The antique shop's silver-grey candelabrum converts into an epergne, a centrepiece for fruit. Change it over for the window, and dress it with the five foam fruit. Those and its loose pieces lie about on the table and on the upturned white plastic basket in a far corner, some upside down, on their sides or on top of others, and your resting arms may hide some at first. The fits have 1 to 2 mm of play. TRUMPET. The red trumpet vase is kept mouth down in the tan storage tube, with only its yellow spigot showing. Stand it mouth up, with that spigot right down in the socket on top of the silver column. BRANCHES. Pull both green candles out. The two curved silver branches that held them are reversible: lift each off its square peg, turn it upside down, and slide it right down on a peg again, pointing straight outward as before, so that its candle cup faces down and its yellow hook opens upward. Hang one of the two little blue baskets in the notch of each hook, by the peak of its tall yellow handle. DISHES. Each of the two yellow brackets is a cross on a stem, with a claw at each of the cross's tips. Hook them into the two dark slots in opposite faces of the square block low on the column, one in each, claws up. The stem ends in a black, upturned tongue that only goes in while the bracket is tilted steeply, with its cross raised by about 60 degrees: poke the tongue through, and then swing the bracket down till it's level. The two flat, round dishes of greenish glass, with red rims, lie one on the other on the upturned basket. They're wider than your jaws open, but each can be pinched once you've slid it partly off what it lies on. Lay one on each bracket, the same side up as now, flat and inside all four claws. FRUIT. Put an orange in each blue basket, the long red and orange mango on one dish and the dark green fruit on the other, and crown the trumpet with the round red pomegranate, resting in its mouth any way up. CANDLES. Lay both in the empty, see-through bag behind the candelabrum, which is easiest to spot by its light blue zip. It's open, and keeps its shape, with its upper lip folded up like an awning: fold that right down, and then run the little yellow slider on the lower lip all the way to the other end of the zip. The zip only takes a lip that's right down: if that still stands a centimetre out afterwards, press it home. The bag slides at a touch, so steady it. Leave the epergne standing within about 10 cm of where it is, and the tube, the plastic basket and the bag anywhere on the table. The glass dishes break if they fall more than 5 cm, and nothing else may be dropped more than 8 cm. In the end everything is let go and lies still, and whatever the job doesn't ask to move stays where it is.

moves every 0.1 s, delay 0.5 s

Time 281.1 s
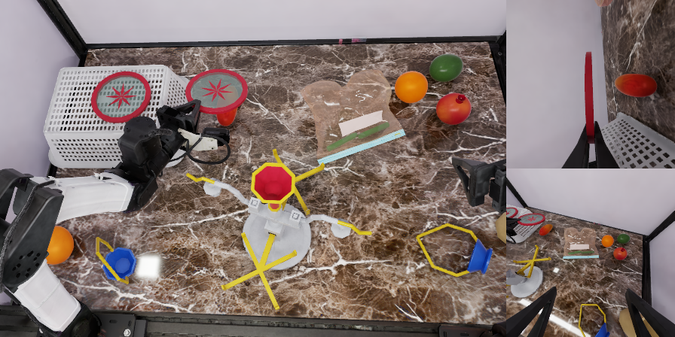C566 R578642320476558578596500529094 L459680373548519586495598481007

L547483425509547496493
L543488420504544498493
L536498422500539499493
L528507428498535499493
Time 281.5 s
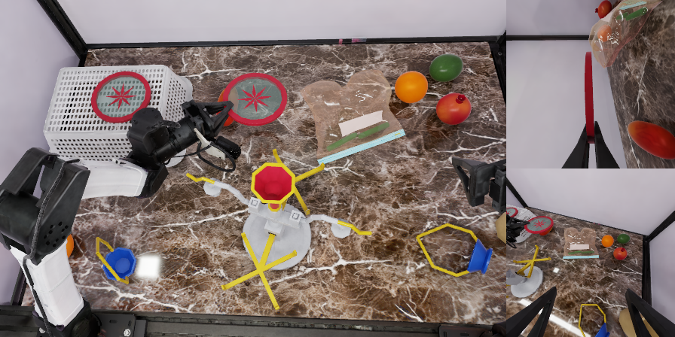C566 R578642320476558578596500529094 L477679368583507556495600495007

L516514448498524500493
L508521465498516500493
L503518477498509500494
L502510483499506499493
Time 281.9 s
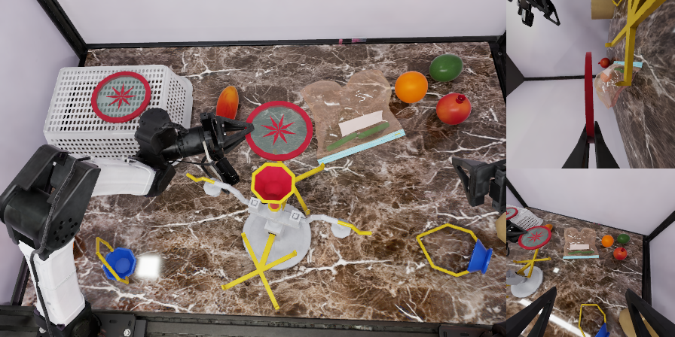C566 R578642320476558578596500529094 L488677351598503519497600500007

L502501484500505499493
L502497485501505498493
L502498486500505499493
L503498486500505499493
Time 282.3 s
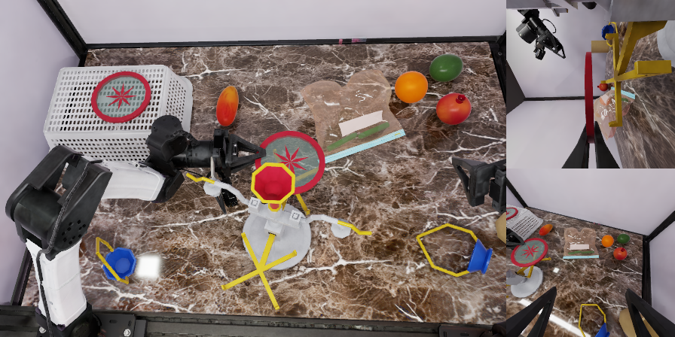C566 R578642320476558578596500529094 L493681340600503498497600498007

L503499487499504499493
L502499490
L502498494
L500498499
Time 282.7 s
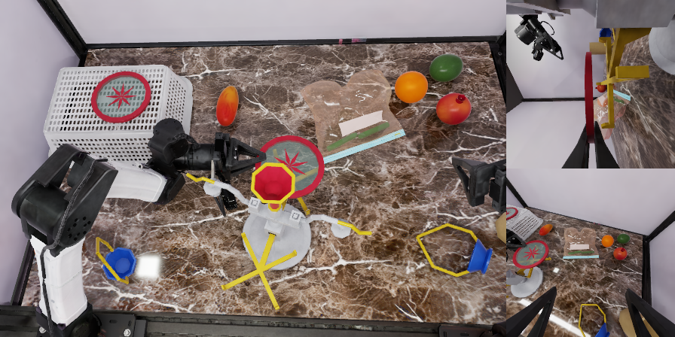C566 R578642320476558578596500529094 L493683339600503497497600498007

L500498502
L500499502
L500499502
L500499502
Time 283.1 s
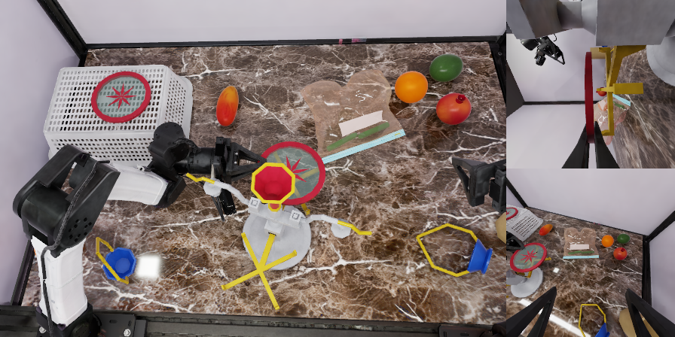C566 R578642320476558578596500529094 L493683335600502493498600498007

L500499502
L500499502
L500499502
L500499502
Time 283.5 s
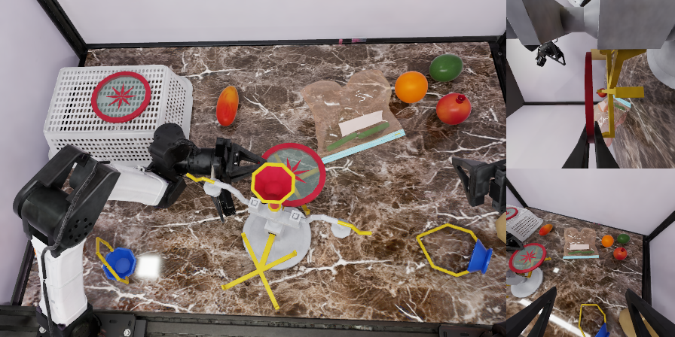C566 R578642320476558578596500529094 L493683335600502492498600497007

L500499502
L500499502
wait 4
L500503499
L500507497
L500513496
L500519494
L500522494
L500524494
L500519495
L501513495
L501510495
L501510495
L500510495
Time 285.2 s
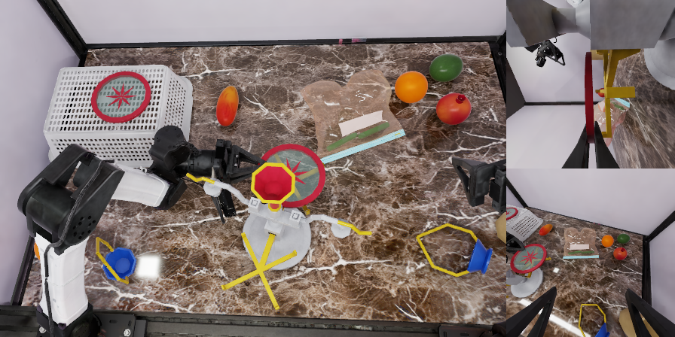C566 R578642320476558578596500529094 L493685335600501492499600498007

L500510496
L500510496
L500507497
L500503498
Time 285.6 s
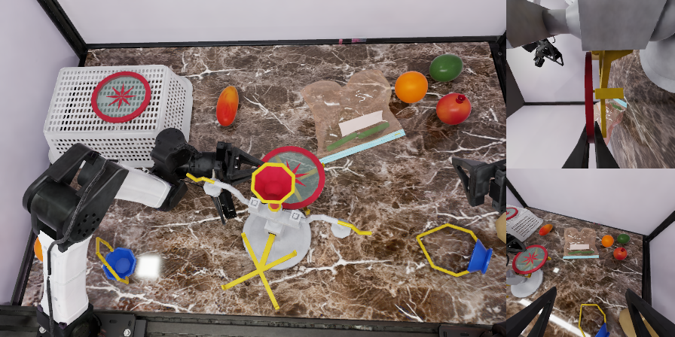C566 R578642320476558578596500529094 L493686335600501492499600499007

hold
L500499500500500500525
L500499500500500500525
L500500500500500500522
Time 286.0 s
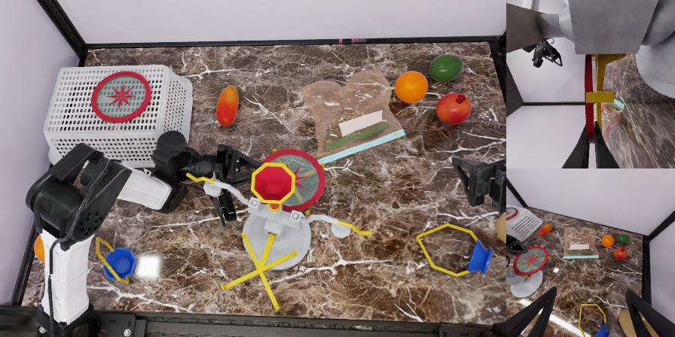C566 R578642320476558578596500529094 L493688334600502492498600498007

L500502500
L500503500
L500503500498500502500
L500503500
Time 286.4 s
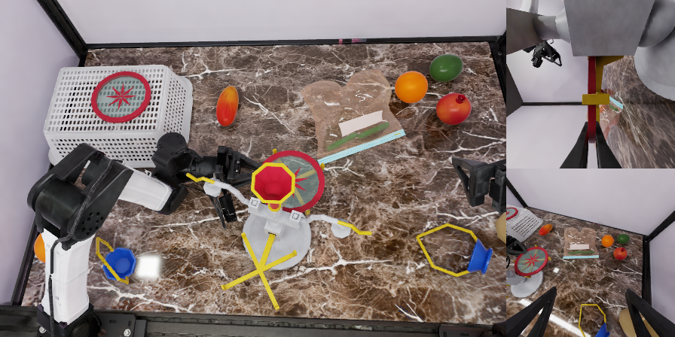C566 R578642320476558578596500529094 L493688334600501492499600498020

L500503500
hold
hold
hold
L500498500
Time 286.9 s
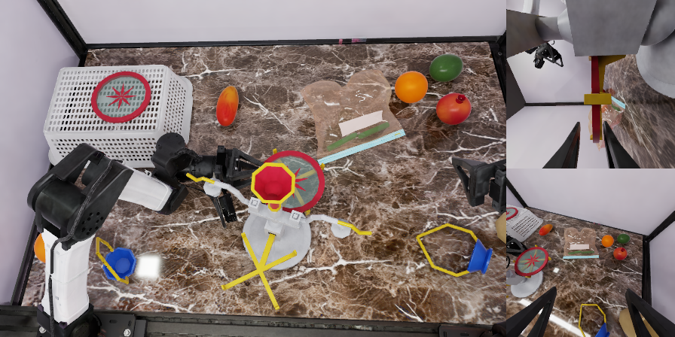C566 R578642320476558578596500529094 L493688334600501492499600499031

L500497500
L500496500
L500496500
L500497500
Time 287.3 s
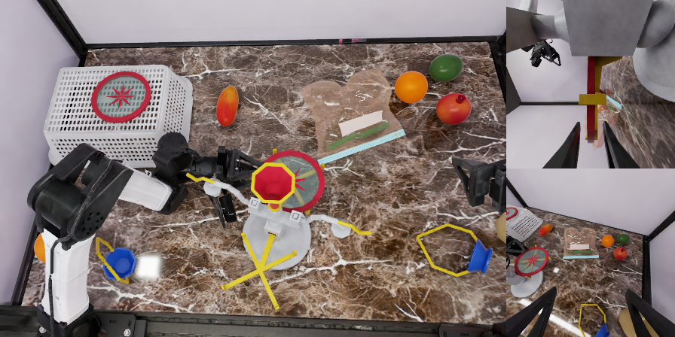C566 R578642320476558578596500529094 L493689334600502492497600496031

L500497500
hold
hold
hold
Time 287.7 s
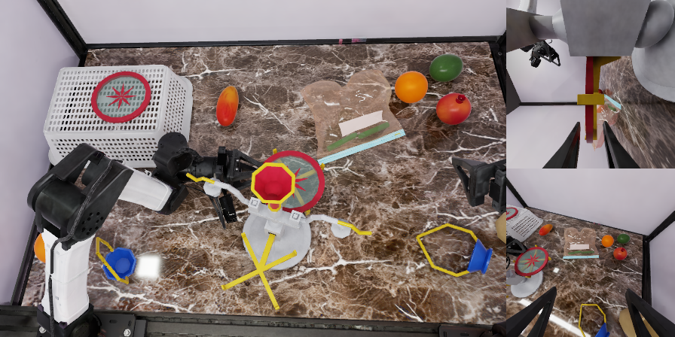C566 R578642320476558578596500529094 L493689334600503492497600497031

hold
hold
L490500501
L480500501
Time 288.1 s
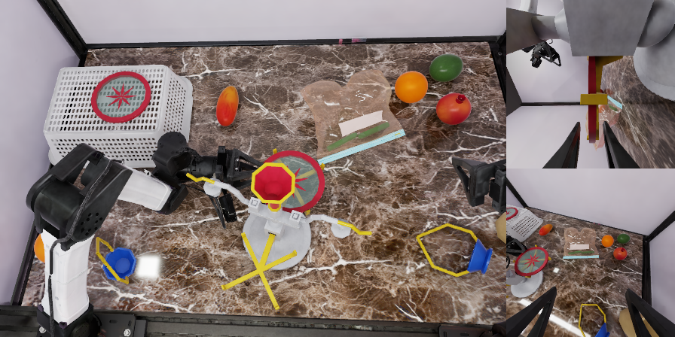C566 R578642320476558578596500529094 L493689334600502492497600498031

L471500502
L465498503
L463488505501499499500
L464479502500499499500
L453464501499495500500
L440457500496491502500
L428461508491484504500
L424470517488478506500
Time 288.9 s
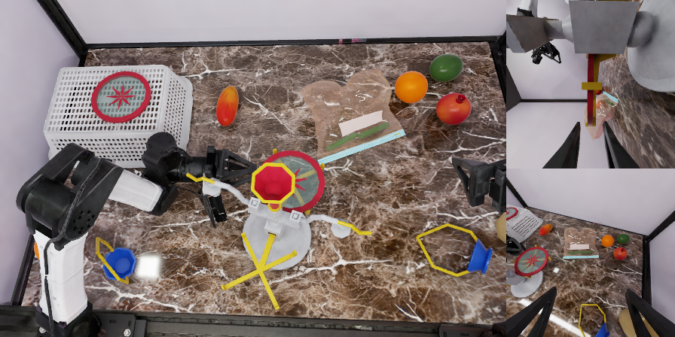C566 R578642320476558578596500529094 L486689335600503495497600495031

L424488527482472508500
L424504533476468509500
L427514544472463510500
L430518554470460511500
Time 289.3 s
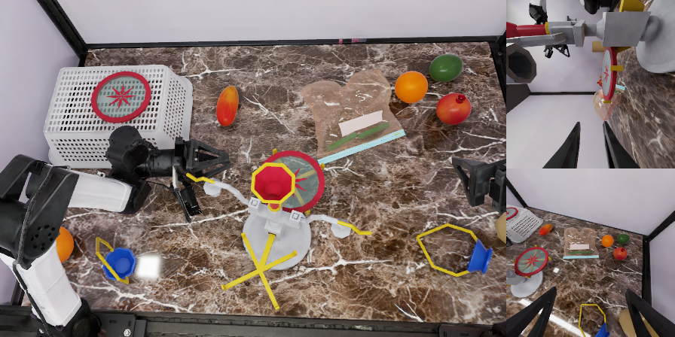C566 R578642320476558578596500529094 L471676337600502505498600498031

L440516569472458512500
L445515578473457513500
L448518581474456515500
L447526583472454515500
